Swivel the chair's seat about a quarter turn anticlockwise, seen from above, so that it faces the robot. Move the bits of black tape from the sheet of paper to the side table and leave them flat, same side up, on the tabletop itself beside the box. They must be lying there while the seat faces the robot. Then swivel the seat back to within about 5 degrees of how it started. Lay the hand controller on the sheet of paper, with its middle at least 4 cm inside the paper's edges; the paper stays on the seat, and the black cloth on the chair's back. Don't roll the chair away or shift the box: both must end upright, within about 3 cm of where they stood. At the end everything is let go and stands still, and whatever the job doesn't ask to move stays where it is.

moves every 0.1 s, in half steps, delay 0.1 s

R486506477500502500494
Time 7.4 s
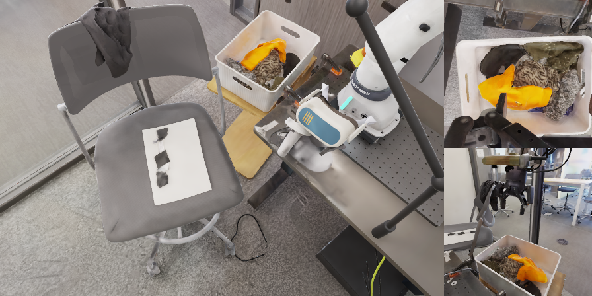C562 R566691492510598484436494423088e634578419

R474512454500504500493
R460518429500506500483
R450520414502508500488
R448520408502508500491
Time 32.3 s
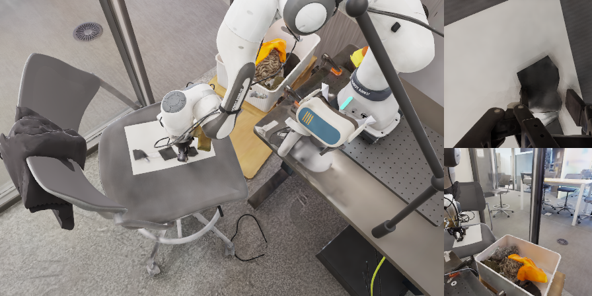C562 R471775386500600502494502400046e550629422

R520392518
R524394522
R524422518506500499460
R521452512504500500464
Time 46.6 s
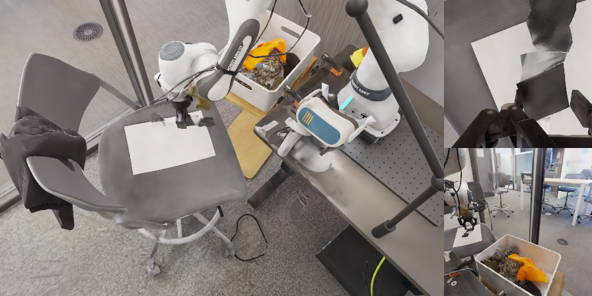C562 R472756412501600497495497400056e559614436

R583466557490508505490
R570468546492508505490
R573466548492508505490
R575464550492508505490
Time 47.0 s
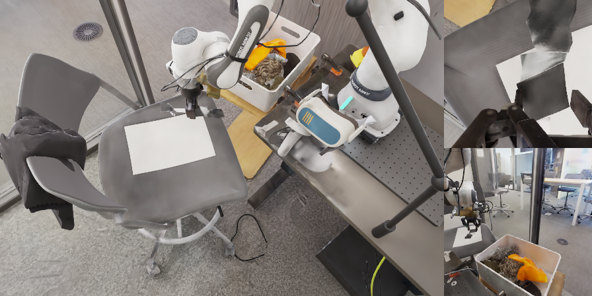C562 R480754420500600493491493401056e564609442

R581464555490508505490
R568466544492506505490
R571466550492508505490
R571466550492508505490
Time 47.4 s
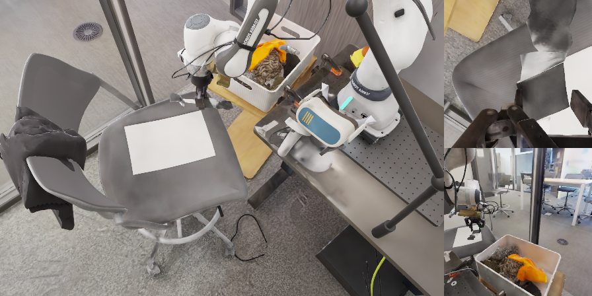C562 R488751429500599489487490401056e571604447

R577466555493510507490
R564468546495508507490
R569470550495508507490
R571468552495508507490
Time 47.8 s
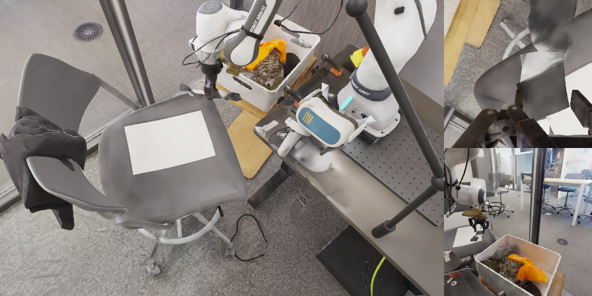C562 R496749437499599486483486402056e577600451

R575468558495510507490
R563470549496508504490
R565472552496508504490
R567472552497508506490
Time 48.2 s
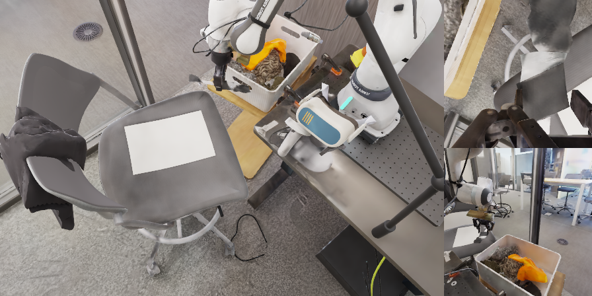C562 R504747446498598482479482404056e584597455

R574472560497510506490
R563476549499508506490
R565476554499508506490
R567476554499508506490
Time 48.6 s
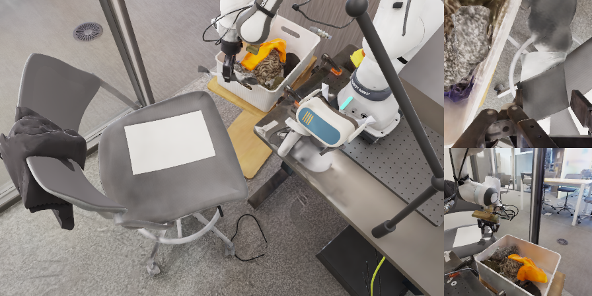C562 R512746454497598478476478405056e590594458

R572476562499510506490
R563480553500508504490
R565480554500508504490
R567482554500508504490
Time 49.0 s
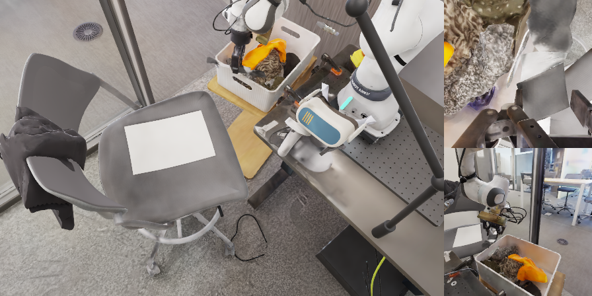C562 R520745463494597475472475407056e597592460

R574480562500508504490
R565482550502508504490
R569482554500508502490
R571482554500508502490
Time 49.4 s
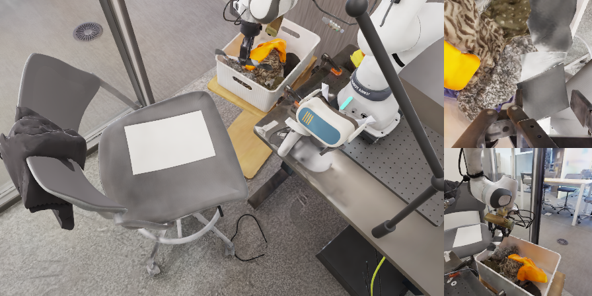C562 R528744472491596474469472409056e602591462

R576482562498508502490
R565484550500506502490
R567486552500506500490
R569488552500508500490
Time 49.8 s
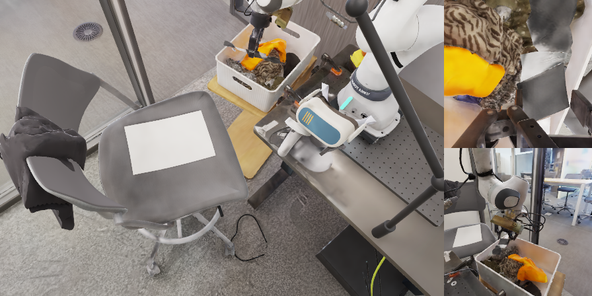C562 R536743481488595472467469411056e607590464

R576488560500508500490
R565486548500508500490
R569488554500508500490
R569488558498508500490
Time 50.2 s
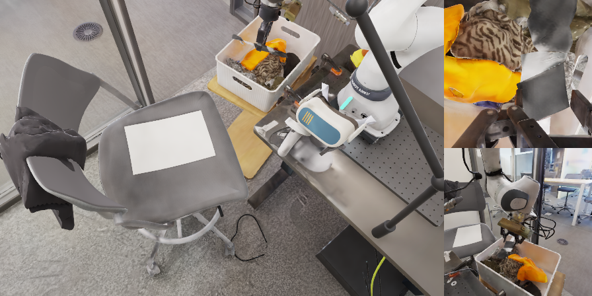C562 R544743489486594470464467413056e612590465

R574488568498508500490
R561488557500508500490
R561488559498508502490
R562490561498508502490
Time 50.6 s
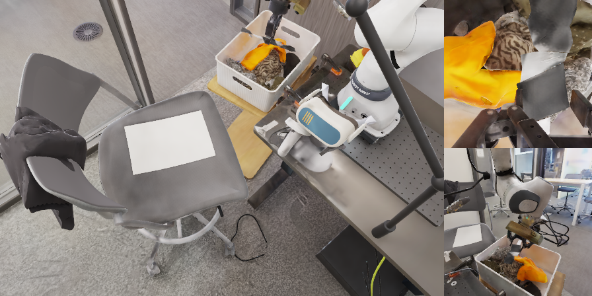C562 R553743497484594469461465415056e616590467

R568490566496510502490
R557492555498508500490
R557494557496508502490
R557496559496508502490
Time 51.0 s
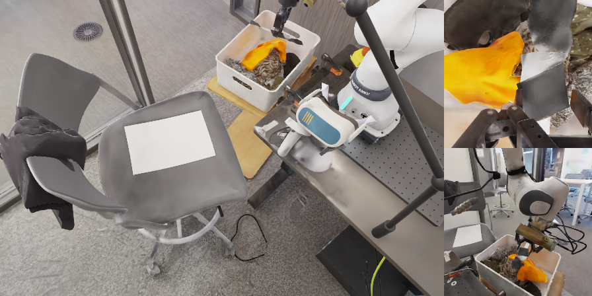C562 R561742506482593468458463417056e620591468

R562498567494510503490
R551500556496508502490
R553504559496508502490
R556506561494508503490
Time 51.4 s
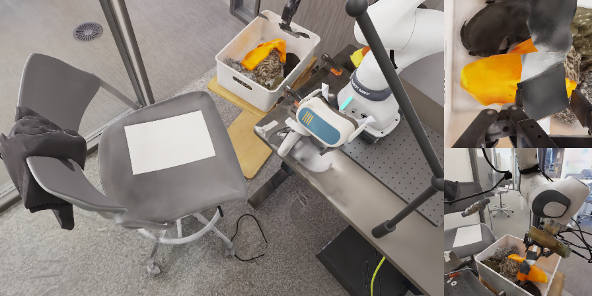C562 R569742515479592467455461420056e623592470

R562506569494508503490
R553506557496506502490
R557510559496506502490
R560512561494508503490
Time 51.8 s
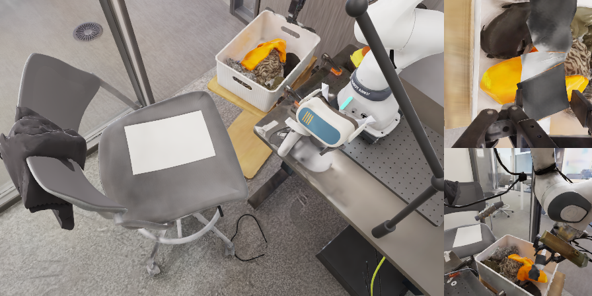C562 R577742523476591466452458423056e626594473

R566514568494508503490
R555514557494506501490
R553532556494506501490
R549550552494508501490
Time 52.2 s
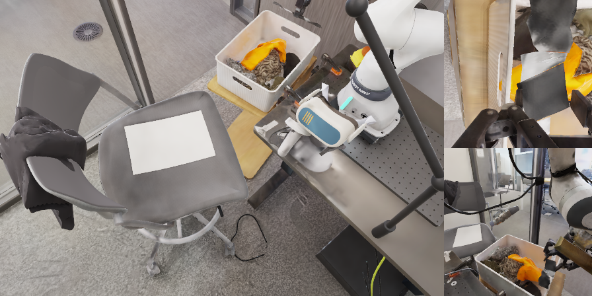C562 R585743532473590464450455426056e630598478

R551564556494508503490
R542582544496506502490
R535596533
R524600522
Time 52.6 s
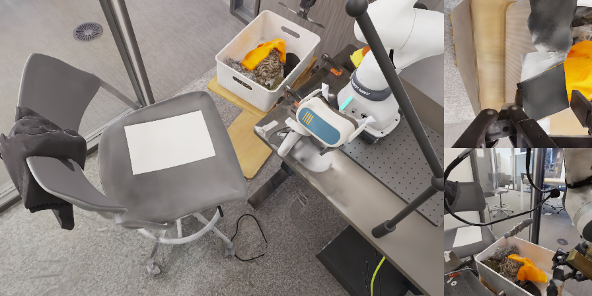C562 R590752538471588463448453429056e633605485

R511606513
R503608510
R499606506
R496608502
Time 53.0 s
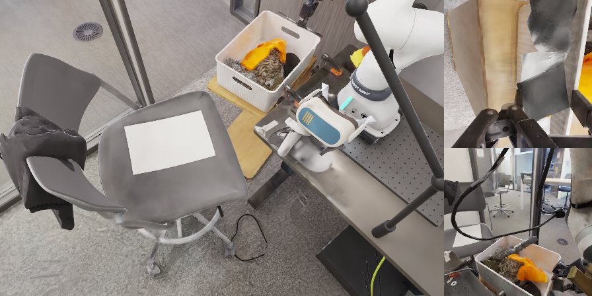C562 R592762539469587461448451430056e635613491

R500500500500500500490
R500500500
R502480500
R502478500
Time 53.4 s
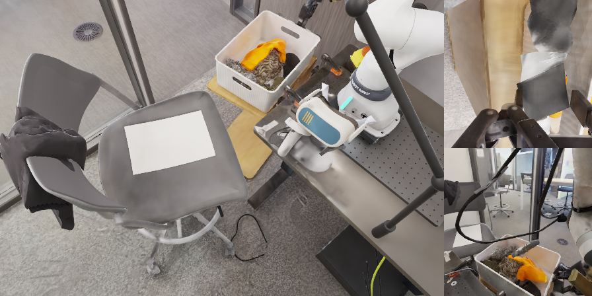C562 R591765539469587461449450430056e635615492

R502482498
R502484496
R504486496
R504486496
R504486496
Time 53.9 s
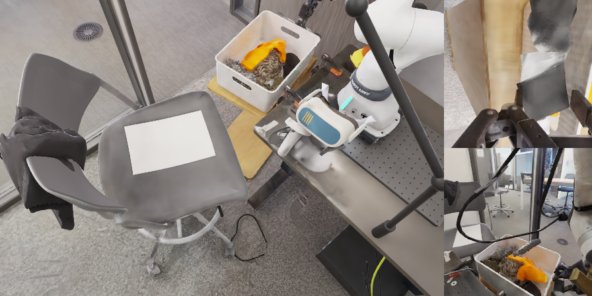C562 R591764539469587461449450430056e635615492

R503488494
R501492494
R501498492
R499500494
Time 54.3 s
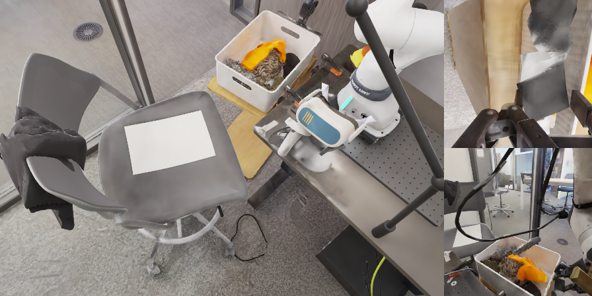C562 R591762539470587461449451430056e634614491

R500502498
hold
R500502504
R500502504
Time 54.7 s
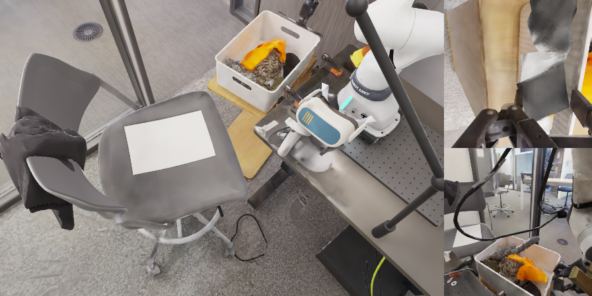C562 R591762538469587461449450430056e634613491

R505504510504502498490
R511506513
R515518515506500495490
R520530516505500493490
R515552511505500493490
R508572503503498494490
